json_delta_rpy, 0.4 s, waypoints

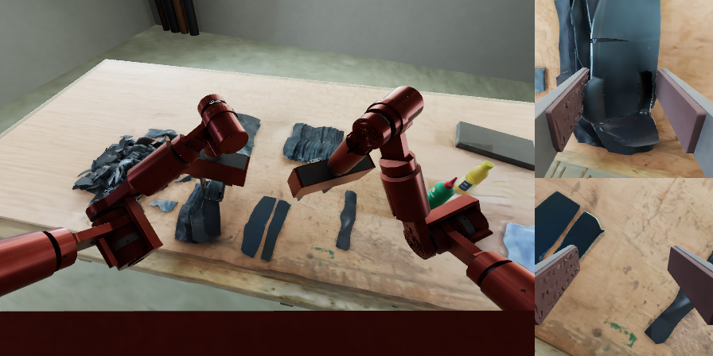R 468 -122 117, 32 10 -94, 31 -95 1, 68. L 498 148 78, 10 18 -98, -14 -97 -20, 47. Base. Head 0 52. Camera 113 -2 616, 63 0 -78, 0 -100 0

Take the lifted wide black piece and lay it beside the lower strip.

{"right": {"position": {"x": -26.1, "y": 89.2, "z": 23.8}, "rotation": {"roll": 0.3, "pitch": -12.7, "yaw": 18.1}}, "left": {"position": {"x": -9.8, "y": -58.4, "z": 38.5}, "rotation": {"roll": -8.4, "pitch": 2.3, "yaw": 22.4}, "grip": 0.38}, "head": {"pan": 0.0, "tilt": -0.2}}
